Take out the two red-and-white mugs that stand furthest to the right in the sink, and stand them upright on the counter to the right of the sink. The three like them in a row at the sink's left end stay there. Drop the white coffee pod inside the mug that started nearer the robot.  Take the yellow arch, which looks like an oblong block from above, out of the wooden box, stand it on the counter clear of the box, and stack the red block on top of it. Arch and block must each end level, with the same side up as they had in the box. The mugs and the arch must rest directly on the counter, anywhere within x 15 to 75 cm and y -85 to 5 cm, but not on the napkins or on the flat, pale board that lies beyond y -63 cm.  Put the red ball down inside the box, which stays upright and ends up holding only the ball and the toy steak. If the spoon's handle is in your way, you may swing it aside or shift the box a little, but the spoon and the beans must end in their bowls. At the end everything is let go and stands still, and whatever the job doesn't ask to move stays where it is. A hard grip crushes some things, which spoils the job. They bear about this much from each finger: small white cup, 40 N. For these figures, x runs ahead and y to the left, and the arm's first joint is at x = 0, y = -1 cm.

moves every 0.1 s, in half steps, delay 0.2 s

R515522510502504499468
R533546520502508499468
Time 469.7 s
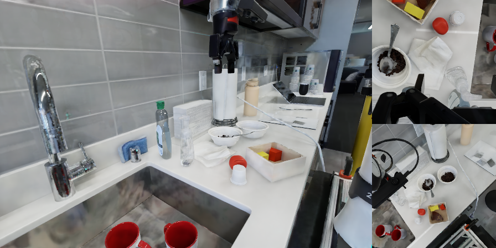C518 R532508397501600493439495421084e608422311

R536552525502510499470
R549562534504512499479
R556566538506512500488
R561572541506514500500
R551558534506510500500
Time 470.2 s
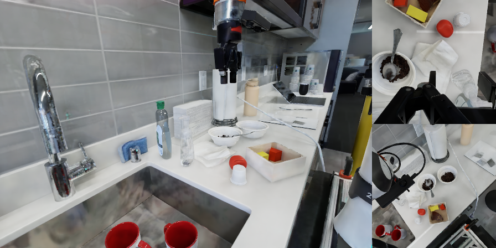C518 R536515399501600492436495423054e608422312

R553558533506510500500
R553560535506510500500
R559568540506512500500
R551556534506508498500
R551562534506508498500
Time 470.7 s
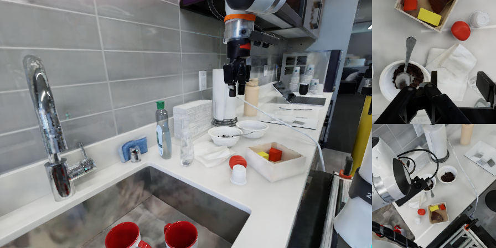C518 R545526405501600494430496429052e607422313

R549566534506508500500
R554574537506510500500
R548562530504508501500
R545566529504508499500
R543572527506508498500
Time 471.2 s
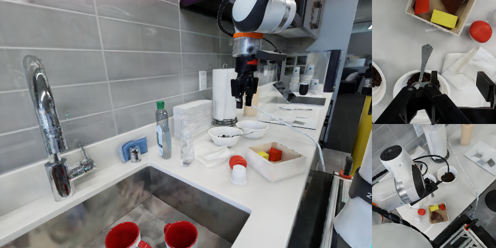C518 R553538410500600496425498434052e605422317

R544582529506510498500
R538570523506508498500
R530570519504506499500
R521562515504504499500
R514558513
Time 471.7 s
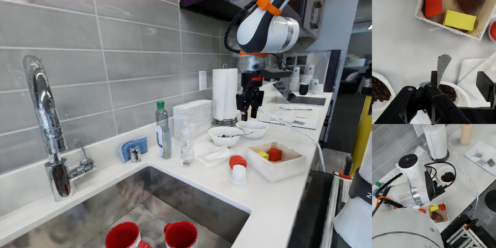C518 R559550414500600498421499439052e601421323

R511552509504504501500
R508546508
R508538506
R505530505
R505524503
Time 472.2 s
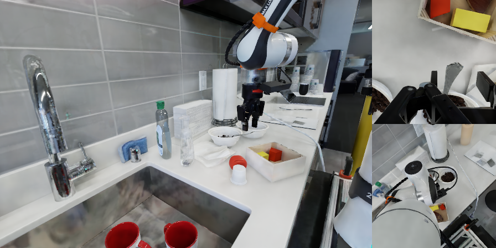C518 R561560415501600499420501440052e596422330

R503522503
R503522503
R503522503
R503516503
R503510503
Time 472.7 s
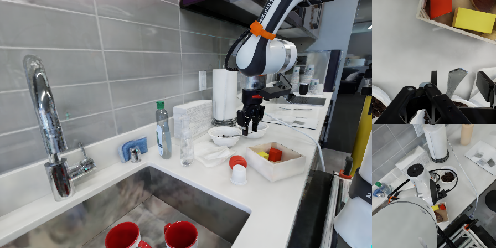C518 R561564415501600500419501442052e594422333

R502504501
hold
hold
hold
hold
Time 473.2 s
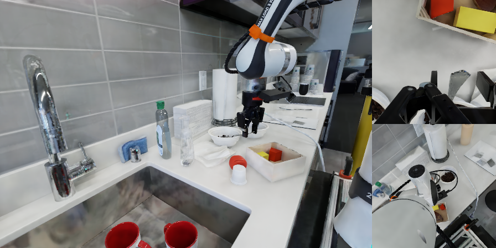C518 R562566416501600500419500441052e592423334

hold
hold
R485498492500506500500
R472498483500514500500
R458498476500522500500
R446498471500526500500
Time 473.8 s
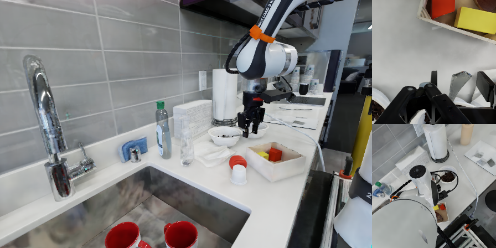C518 R562566416500600500419500442052e592423334

R440496471500528500500
R441496473500528500500
R440496479500528500500
R441496483500530500500
R440496488500530500500
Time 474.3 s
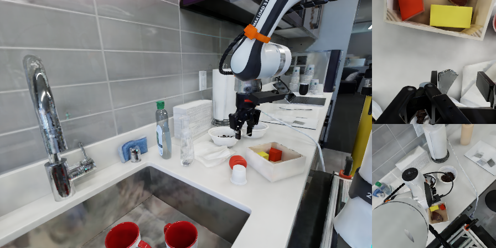C518 R553567412500600500412500453052e591423334

R440496494500530500500
R448496500499524498500
R457498504499520498500
R474490505499512498500
R487480506499506496500
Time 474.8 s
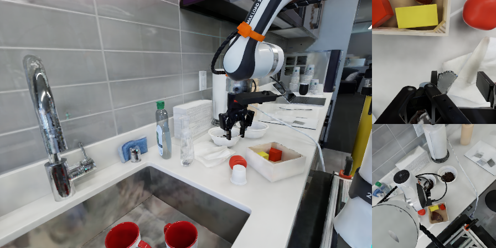C518 R545566409499600500406499466052e590423333

R493452504
R494426502497504497500
R496432499497504497500
R499446498499504496500
R503468495498504494500
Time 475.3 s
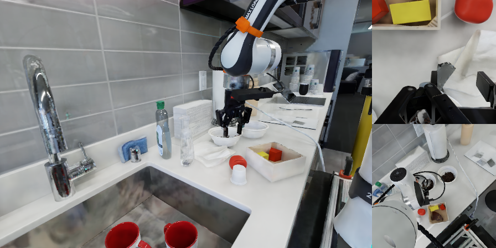C518 R543562410498600501405498467052e591422332

R507484494498504492500
R507492494498504492500
R507494494498504492500
R503492497498504494500
R502492499
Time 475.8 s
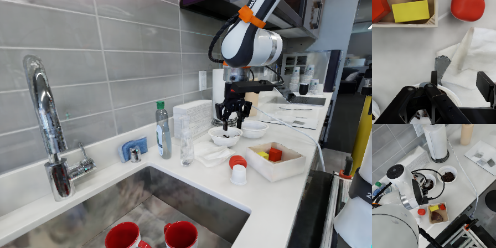C518 R542557410498600501405498468052e594422328

R501492502
R501496504
hold
hold
hold
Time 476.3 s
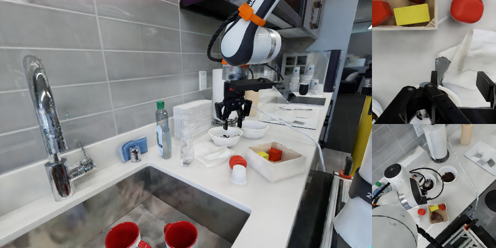C518 R542556409500600500405500470052e594422328

hold
hold
hold
R508498498496484499518
R517496495492468500518
R526498495488456501516
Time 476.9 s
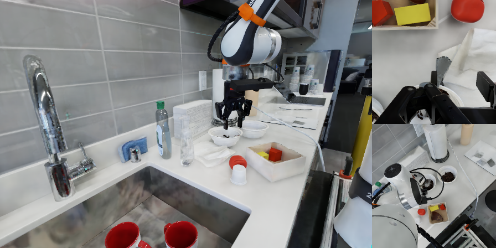C518 R543556409500600500405500469053e594422328

R531498498487450504508
R532502497485448504500
R530506496483446507500
R528508494484446509500
R526512495484446509500
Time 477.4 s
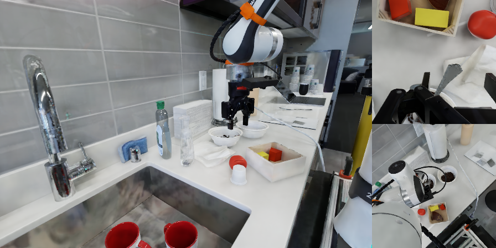C518 R548556408503600494416499446070e595422328

R524516495484446511500
R522518496482446511500
R520520498482448511500
R521520500483448513500
R521522500483448513500
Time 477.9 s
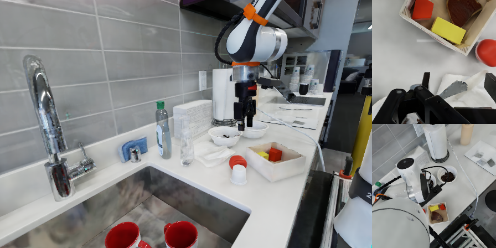C518 R555557406503599485439490422070e595422330

R521522500483448515500
R521524500483448515500
R519524503483448515500
R512518505487462512500
R510518506487466514500
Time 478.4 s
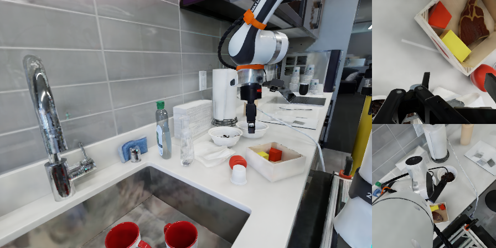C518 R560560405503597476467479408070e594422333

R508518506489468513500
R510518506489468513500
R506516507493478510500
R504516507493480510500
R502518508491478513500
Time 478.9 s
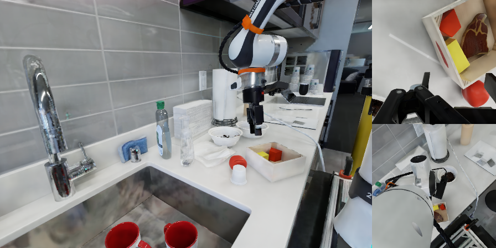C518 R563563404504595471489471405070e591423336

R504520507489474513500
R505520509491476513500
R503516510494484510500
R498512509496492507500
R496508507498496507500
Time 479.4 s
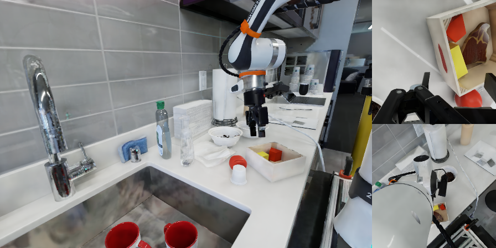C518 R565565404505594467504467406070e589424339

R494504508498498507500
R494504508500500506500
R496504507
R497504505
R497504503
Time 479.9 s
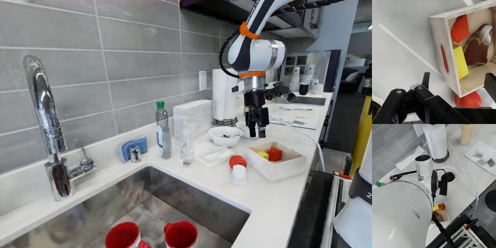C518 R565565404503594466507466406070e589424340

R496502501
R496502501
hold
hold
hold
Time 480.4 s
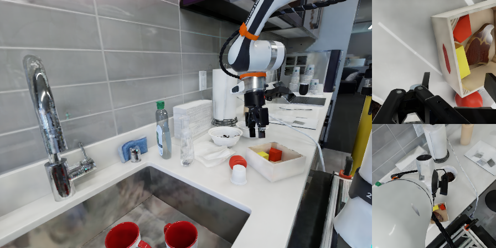C518 R565566405502594465507465406070e588425341

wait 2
R502518501
R502536501
R502556501
R504572499
R503572497
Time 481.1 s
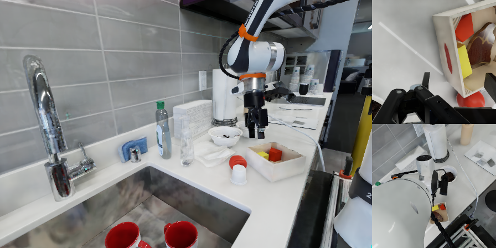C518 R565567405502594466506466406070e587425342

R503568495
R501554496
R499540496
R497530497
R495526497
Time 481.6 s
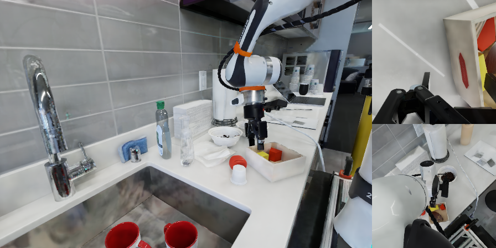C518 R566579405503594466506465406070e581428349

R495524497
R497526497
R497522497
R497522497
R500522492
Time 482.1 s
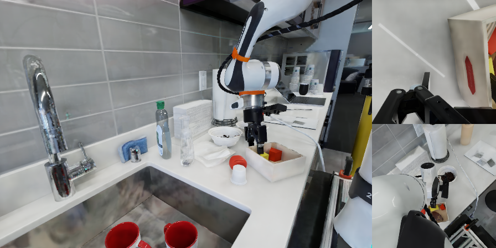C518 R565582405502594466506466406071e579430351

R503522487
R505522482
R506522476
R508522471
R509522466
R512522461
R514522454
R515522450
R518522445
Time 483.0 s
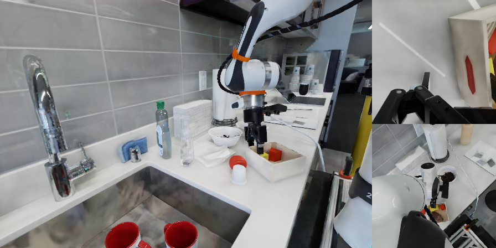C518 R565582405502594466506466406071e579430351

R518524445
R520524445
R520524445
R521524442
R520522445
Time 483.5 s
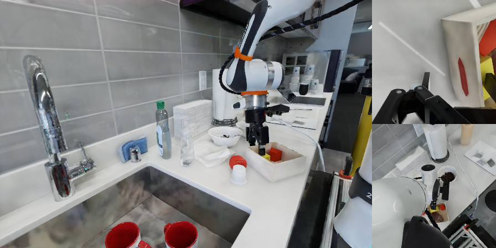C518 R566582402501594466506466406071e580429349

R521520448
R519518455
R516514462
R516510467
R515508471
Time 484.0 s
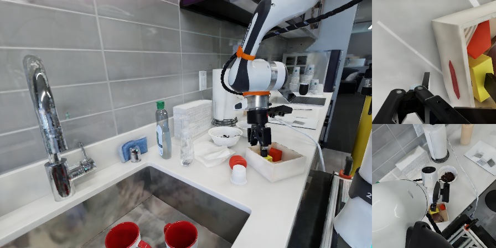C518 R566582399500594466506466406071e581428348

R513504473
R514500475
R512494478
R511490480
R508472492
R505454503
R501430518
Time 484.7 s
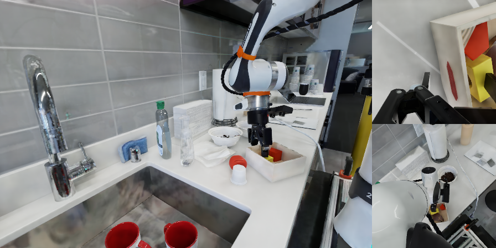C518 R567582399501594466507466406071e582428348

R498410532
R499410519508492500500
R502420499518482499500
R507440465527472499500
R507456436531468500500
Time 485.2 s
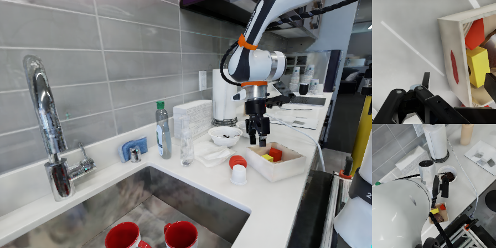C518 R566572405502595469510469406070e586426343

R501472437527476501500
R500482434528476503500
R500488440527478501500
R501494446527478501500
R502494454521484500500
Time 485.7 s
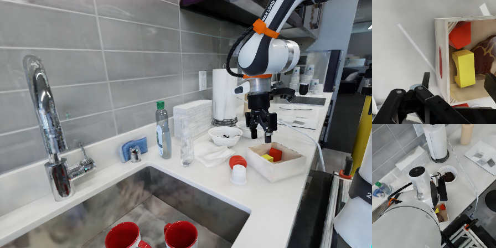C518 R567567399508598483527482405070e596422331

R504498463521486500500
R508502475518488499500
R509506481518488499500
R509510481518488499500
R509510481518488499500
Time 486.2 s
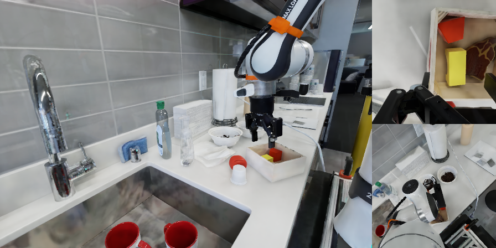C518 R566568393510599494538491408070e602421323

R509510481518490497500
R508504483514494498500
R507498488510496499500
R506494492508500500500
R507492496506500500500
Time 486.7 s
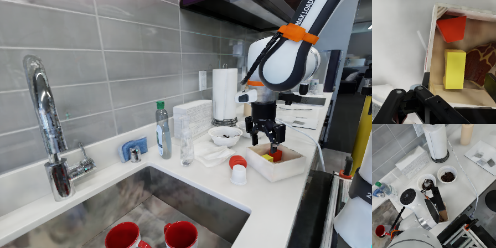C518 R566570391511599502544497410070e601421322

R509494495506500500500
R509494495506500500500
R507494494
R504496493
R501496496
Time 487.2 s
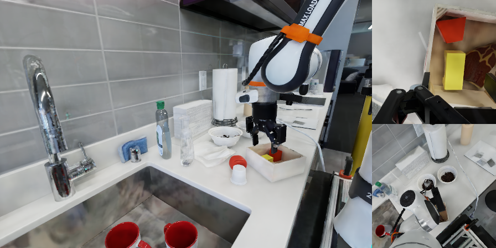C518 R567570391512599504545498411070e602421321

hold
hold
hold
hold
hold
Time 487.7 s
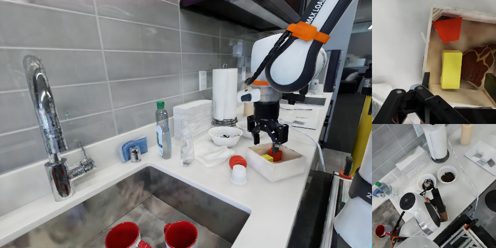C518 R567569390511599506545500411070e603421318

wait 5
R501502502500500500474
R501502502500500500474
R499502502500500500476
R499500502500500500485
R499500502500500500493
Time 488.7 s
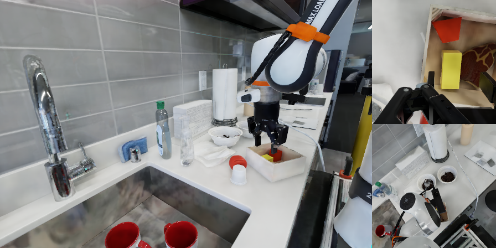C518 R567570390511599505545500411055e603421318

hold
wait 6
R498508499500502500500
R495514497500506500500
R495524497
R496532499
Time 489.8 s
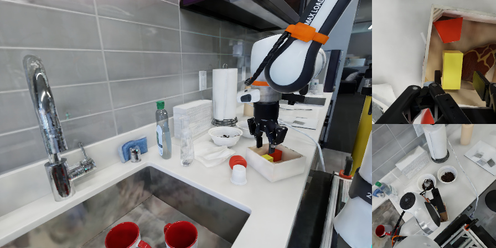C518 R567570391511599505544500410044e602421319

R498536499
R500536500
R501526502
R501522504
R501518504
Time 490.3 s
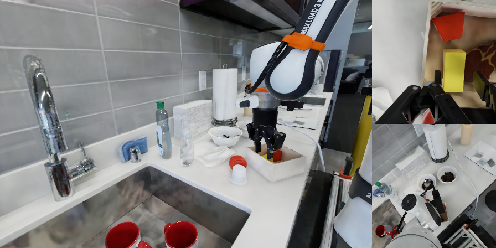C518 R566575390511599505543500410044e598421325

R503516503
R503518503
R504518501
R504516501
R502512501
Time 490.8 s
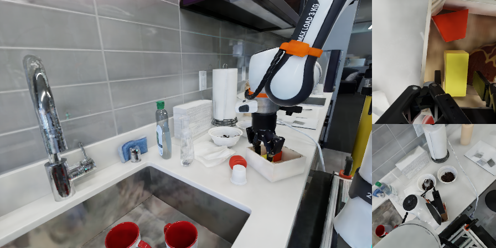C518 R566578390511599505543500410044e595422329

R502506501
R501502504
hold
hold
hold
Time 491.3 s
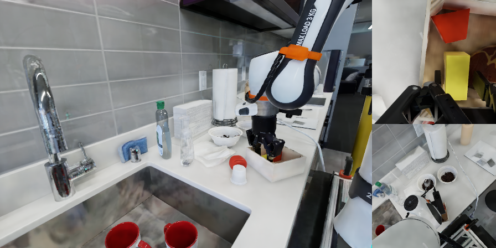C518 R566580390511599505543499410044e594422332

hold
hold
hold
R499500498500500500460
R499500498500500500460
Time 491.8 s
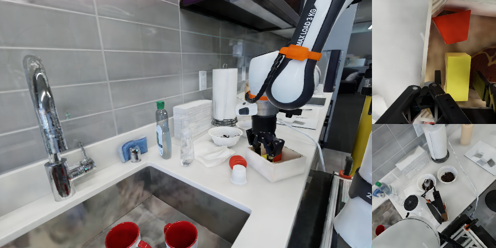C518 R566580391511599505542500409044e593422332

R499500498500500500460
R501500498500500500467
R501500498500500500471
R501500498500500500471
R501500498500500500471
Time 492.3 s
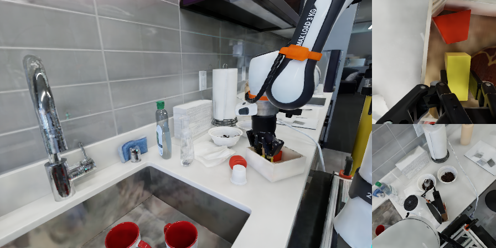C518 R566580391511599505542500409029e594422331

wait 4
R505480496
R509458495
R512418499498510501490
R515380500499520502490
R525358516499532504490
R531350531500536506490
R543382544500538506490
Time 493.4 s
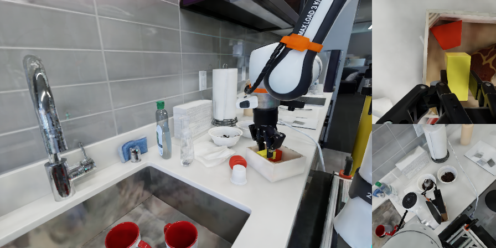C518 R569572392513599504535499407029e599422324

R554418553498538507490
R557452557495536505490
R558484559493536504490
R557506563492534502490
R556520567492536500490
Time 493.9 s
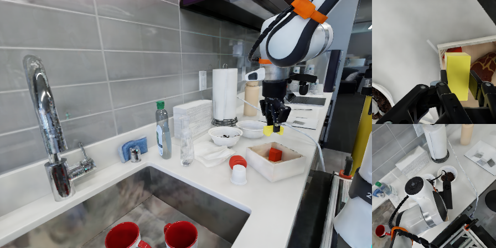C518 R578555402511599505514503401029e609423310

R538522554492526500490
R533534557494526500490
R531546560494528502490
R537554566496532501490
R530546556496526501490
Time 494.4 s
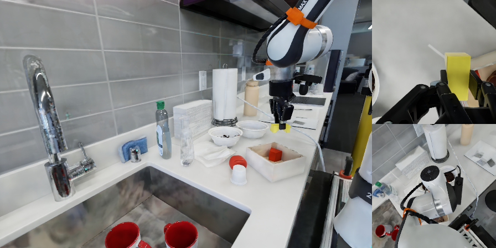C518 R588557411512599501495501400029e605422319

R530556554496526499490
R524562549496526501490
R521564546498526501490
R520562542498524499490
R514556534498520499490
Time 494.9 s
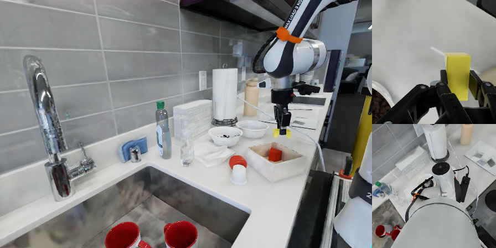C518 R595566419511599498478500402029e598423334

R506548528498514499490
R500540521500510500490
R497532518500508500490
R494526514501506502490
R494520514
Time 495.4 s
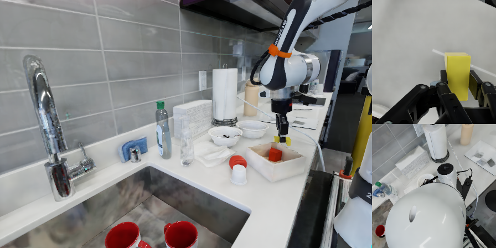C518 R598576422512599496469500405029e593426345

R491518513
R491518513
R491516511
R491512511
R491508513
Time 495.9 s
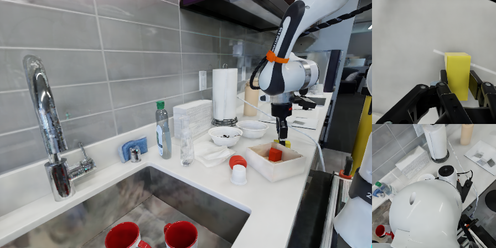C518 R598580422512599496466500406029e591427349

R491504513
R491502513
R493502510
R493502510
R494500510
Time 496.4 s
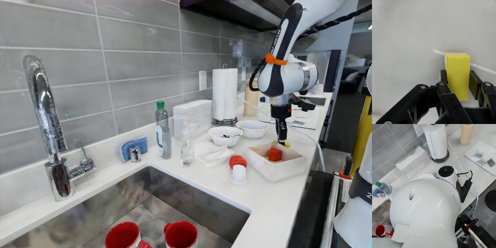C518 R598581422512599496466500406029e590428351

R496500507
hold
hold
hold
R499500496
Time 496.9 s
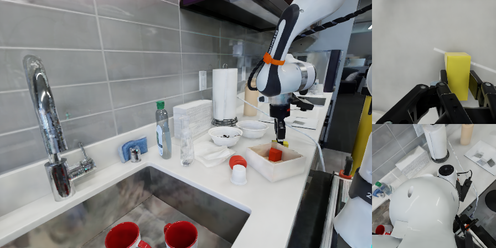C518 R597581424511599496467500406029e589428351

R499500496
R499500496
R499500496
R499500496
R499500496
R499500496
R499500496498502499540
R499500496498502499540
R499500496498502499540
R500500500500502500534
